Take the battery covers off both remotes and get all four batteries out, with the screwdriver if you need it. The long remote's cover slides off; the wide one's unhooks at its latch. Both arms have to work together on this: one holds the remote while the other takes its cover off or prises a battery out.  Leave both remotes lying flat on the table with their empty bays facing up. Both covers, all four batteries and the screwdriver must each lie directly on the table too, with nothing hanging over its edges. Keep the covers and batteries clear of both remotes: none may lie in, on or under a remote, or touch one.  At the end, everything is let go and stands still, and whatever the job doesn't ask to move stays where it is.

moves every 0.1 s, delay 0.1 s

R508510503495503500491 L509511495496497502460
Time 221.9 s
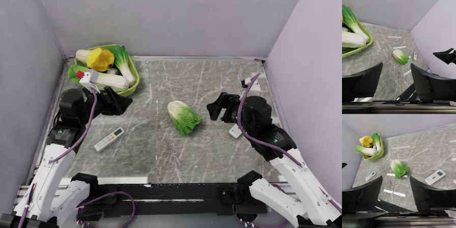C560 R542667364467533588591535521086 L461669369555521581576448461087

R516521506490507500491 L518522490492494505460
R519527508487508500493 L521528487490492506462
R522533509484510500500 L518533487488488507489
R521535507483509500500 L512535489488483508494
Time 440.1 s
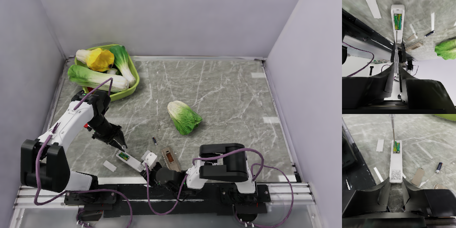C560 R472739322419532549551500586035 L460706335536591479554498584014

L488499509505499508490
L477496518509499515490
L466494527513499522490
L459495530514498526490
L456499528514498528490
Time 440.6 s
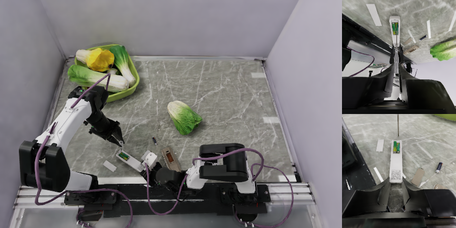C560 R472739322419532549551500586035 L456704340528595488553496584014

L455502527513498530490
L456506527514498530490
L456509530515497531490
L458514531517497531490
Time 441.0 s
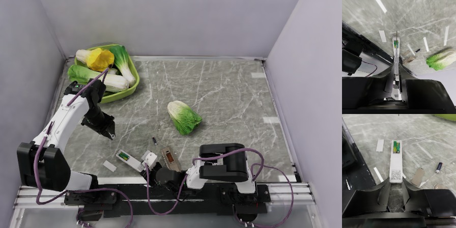C560 R472739322419532549551500586035 L446704346505600498554498584014

L460518533518497531490
L462525532519497531490
L464531530519497531490
L465534530520497531490
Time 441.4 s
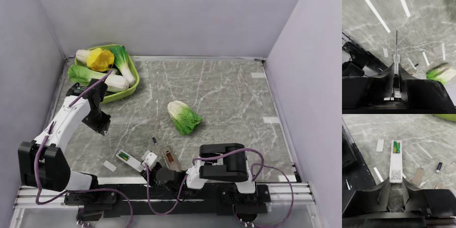C560 R472739322419532549551500586035 L436711353478597511554503584014

L466533532522496531490
L467532534524496531490
L467532535525496531490
L467531536525496531490
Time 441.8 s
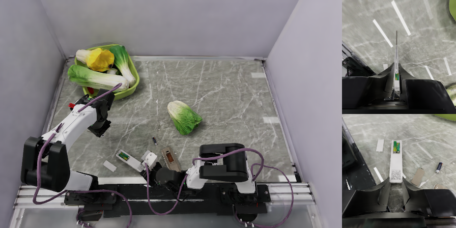C560 R472739322419532549551500586035 L428723357455587522553506584014

L469528536525496530490
L476516531523497524490
L478510529522497522490
L480506526521498520490
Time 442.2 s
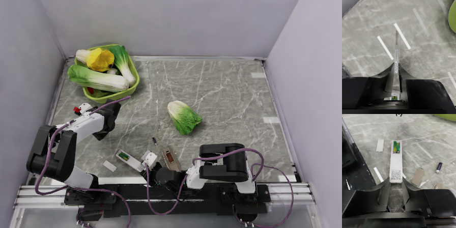C560 R472739322419532549551500586035 L422732362440574530552507585014

L481507522519498520490
L483507517516498519490
L487500514514499515490
L489497513513499513490
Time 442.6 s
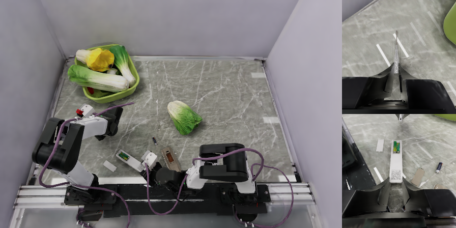C560 R472739322419532549551500586035 L418738367432563537551505586014

L490497509511499511490
L490500506509498511490
L490502503507498511490
L491502502507498510490
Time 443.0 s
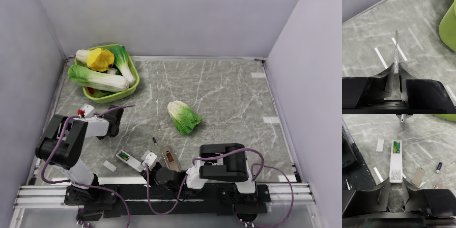C560 R472739322419532549551500586035 L417740370429557540550502586014

L492502501507499509490
L493501499506499507490
L494501497504499506490
L495501495502499506490
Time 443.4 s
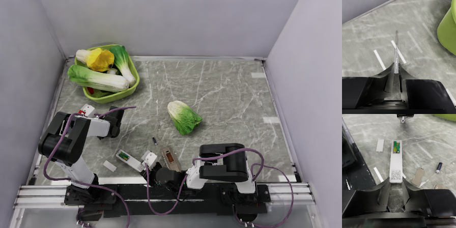C560 R472739322419532549551500586035 L416740371427554542550500587014

L496501495502499505490
L496501494501499505490
L496501494501499505490
L496501494501499505490
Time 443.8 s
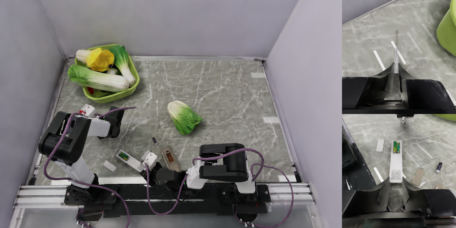C560 R472739322419532549551500586035 L416740371426552543550500587014

L496501494500499504490
L496502495
L497502496
L499502497
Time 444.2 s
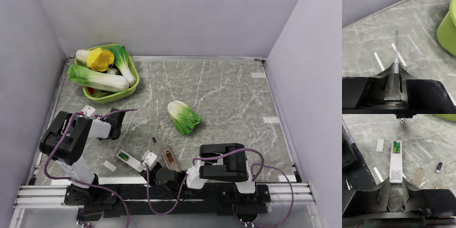C560 R472739322419532549551500586035 L415740371424549543549500587014

L500502498
L500502498
hold
hold
L501501499
L501501499
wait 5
L501501499499501499514
L501501499499501499513
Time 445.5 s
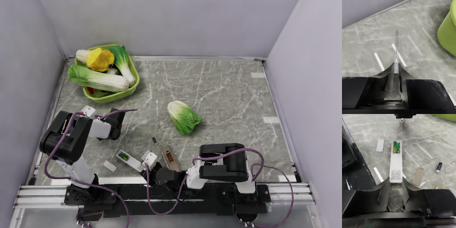C560 R472739322419532549551500586035 L415740370423548543549500587014

L501501499499501499512
L503501502
L503501503
L503501503
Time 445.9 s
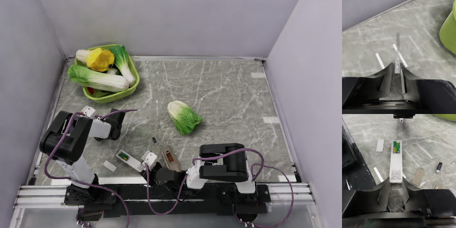C560 R472739322419532549551500586035 L414740369422547542549503587026

L503501503
L503499503
L503497503501501498500
L503495503
L504493503501501498500
L504491503501501497500
L504489504502501497500
L504484505502501497500
L506479506503501497500
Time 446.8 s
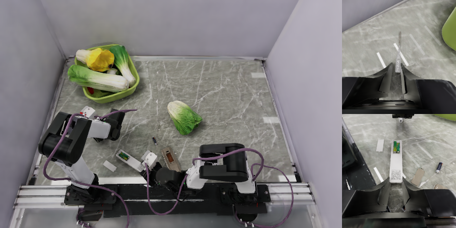C560 R472739322419532549551500586035 L414740367423550540549506587026

L507473507504501496500
L508469511506500496500
L509465515509500496500
L509464517510499496500
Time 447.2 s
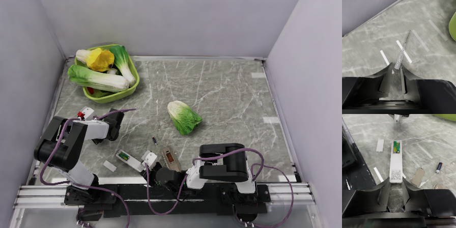C560 R472739322419532549551500586035 L415737364425554537550511586026

L520470506506500490500
L530475497502500483500
L528480498503500485500
L531483493500499482494
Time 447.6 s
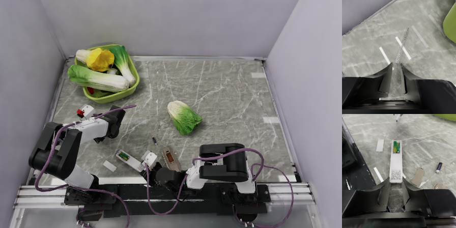C560 R472739322419532549551500586035 L419733362430562536552509585026

L533486489498498480494
L529486495500499483495
L533485493501499481500
L536486490499499479500
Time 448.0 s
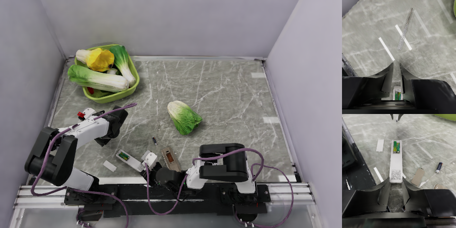C560 R472739322419532549551500586035 L427732354441576528553510584021

L532486496501499482500
L536485495500499480500
L538486492499499478500
L533486497501499481500
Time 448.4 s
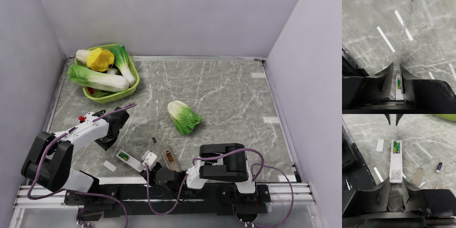C560 R472739322419532549551500586035 L435732347454587519554510584021

L535486496501499480500
L535486497500499480500
L535486498501499481500
L533487500501499482500
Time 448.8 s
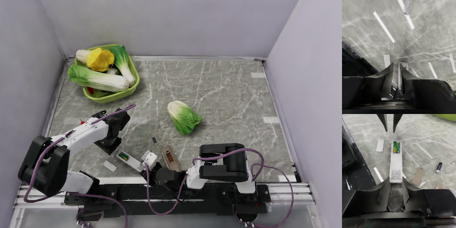C560 R472739322419532549551500586035 L442731341466593512554509584021

L530488503503499484500
L527489505504499486500
L523489509506500488500
L518493512507500491500
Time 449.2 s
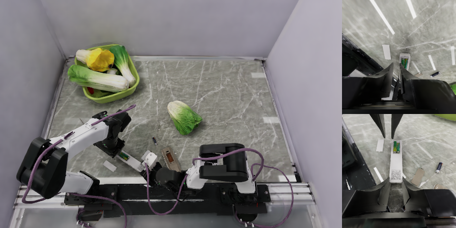C560 R472739322419532549551500586035 L448731336477597505554508583021

L513496514508499493500
L510499515508499495500
L509502516509499496500
L508504516509500496500
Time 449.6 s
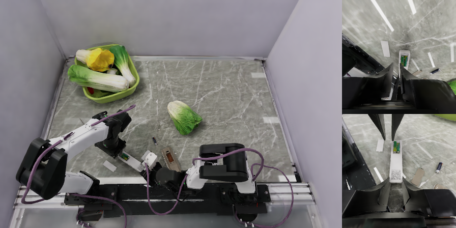C560 R472739322419532549551500586035 L449731336481598504554507584021

L508505516509500497500
L508503517509500497500
L508500518508500497500
L508499517508500497500
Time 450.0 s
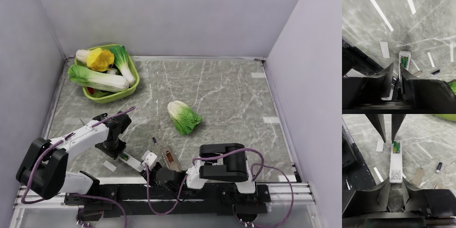C560 R472739322419532549551500586035 L450733336481598505554506584021

L508498517508500497500
L508497517508500497500
L507497516508500497500
L506497515507500498500
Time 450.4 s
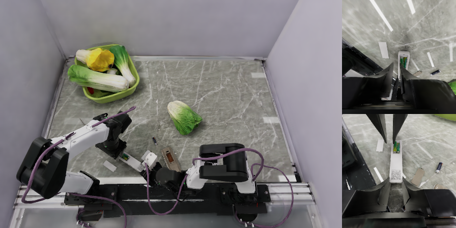C560 R472739322419532549551500586035 L450733337482598506554504584021

L505497512506500498500
L503497509505500499500
L502497506503500500500
L500497504
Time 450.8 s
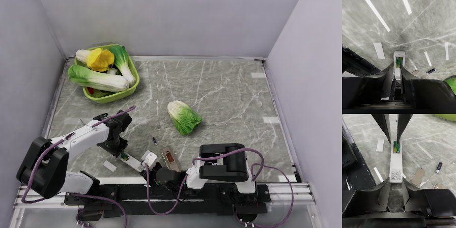C560 R472739322419532549551500586035 L451733339484598510555500584021

L499497502
L499497502
L500497502
L500497502
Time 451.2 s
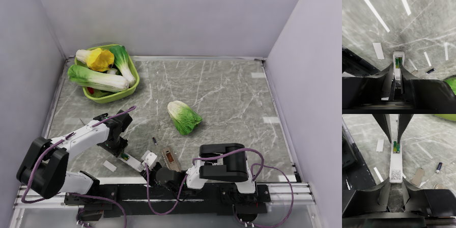C560 R472739322419532549551500586035 L451733339483598511555500584021

L500498501
hold
hold
hold
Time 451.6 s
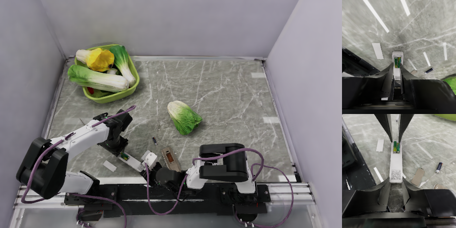C560 R472739322419532549551500586035 L452732340483598512554499584021

hold
L499501499
L498502499
L497504500
L497505500
L497506500
L496508500
L496510500
L496512500
L496514499
L495515497
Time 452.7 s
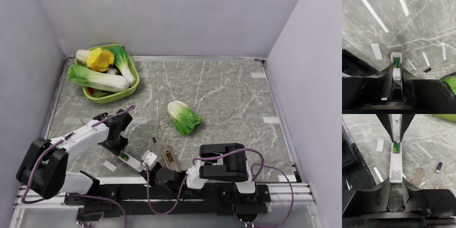C560 R472739322419532549551500586035 L452732341484598513554497584021

L495515496
L494514495497501501500
L494512495497501501500
L494512494497501501500
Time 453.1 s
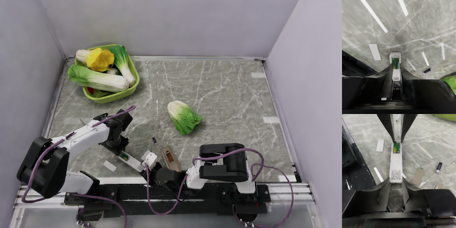C560 R472739322419532549551500586035 L452733342485598514554496584021

L494511494497501501500
L494511494497501501500
L495509494497501501500
L498506497
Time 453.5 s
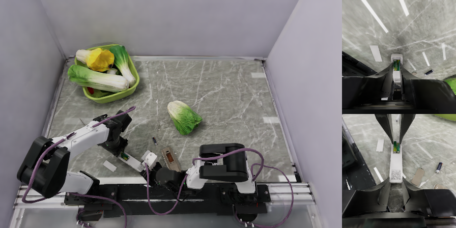C560 R472739322419532549551500586035 L451735340484598512554498584021

L500503499
hold
L500501500500500500485
L500501499500500500485
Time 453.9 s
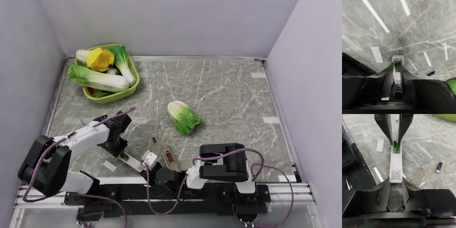C560 R472739322419532549551500586035 L451736340484598512555499583018

L500501498499499500490
L499501497
L499500497
L499500497
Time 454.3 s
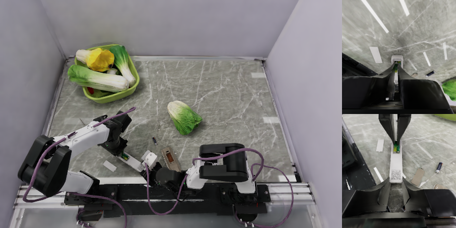C560 R472739322419532549551500586035 L451736341484598513555498583010

L500500497
L499500497
L499500498
L499500498
L500500498
L500500498
L500500498
L500500498
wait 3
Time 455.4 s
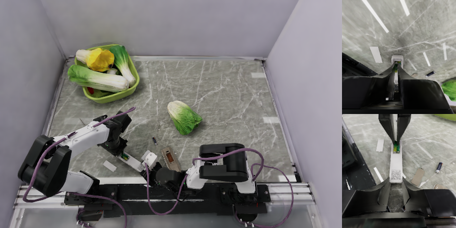C560 R472739322419532549551500586035 L451736341484598513555498584009

L500497499
L500494499
L500491499
L500488499
L500484499
L501480502
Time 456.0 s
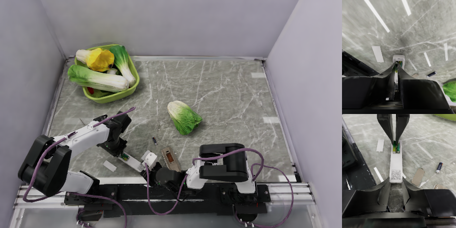C560 R471739322419532548551500586035 L450736339483598510554501584009

L502477504503502499492
L504475508505502498492
L502474523507502497492
L498474535508502497492
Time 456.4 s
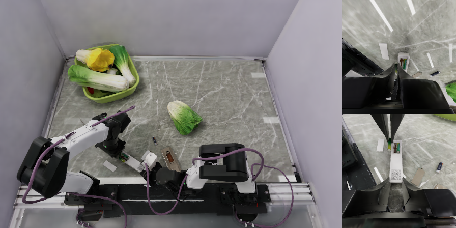C560 R471739322418532548551500586035 L449732337481598505554506584009

L493488545508502498492
L490502548507503499492
L490513547506504499492
L494511546509505499492
